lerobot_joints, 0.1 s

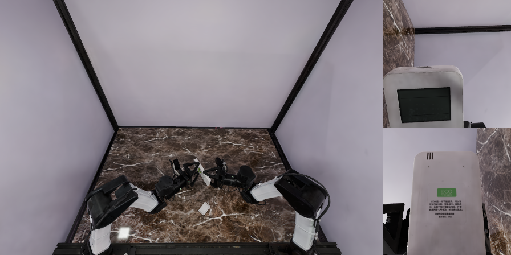R joints 42 114 42 72 -42 89, 294 -28 143, 19 98 0, 0 0 -100, 55. L joints -51 112 42 73 -1 -89, 317 12 162, 64 -77 4, -2 4 100, 94. Camera -88 60 874, 69 -2 -72, -1 -100 3
{"right_j1.pos": 42.1, "right_j2.pos": 114.2, "right_j3.pos": 41.8, "right_j4.pos": 71.8, "right_j5.pos": -41.8, "right_j6.pos": 89.4, "right_grip.pos": 58, "left_j1.pos": -51.3, "left_j2.pos": 112.2, "left_j3.pos": 41.7, "left_j4.pos": 73.3, "left_j5.pos": -0.6, "left_j6.pos": -89.3, "left_grip.pos": 99}

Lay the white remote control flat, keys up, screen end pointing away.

{"right_j1.pos": 42.1, "right_j2.pos": 114.2, "right_j3.pos": 41.8, "right_j4.pos": 71.8, "right_j5.pos": -41.8, "right_j6.pos": 89.4, "right_grip.pos": 46, "left_j1.pos": -50.6, "left_j2.pos": 115.2, "left_j3.pos": 44.0, "left_j4.pos": 72.1, "left_j5.pos": 0.1, "left_j6.pos": -89.8, "left_grip.pos": 100}
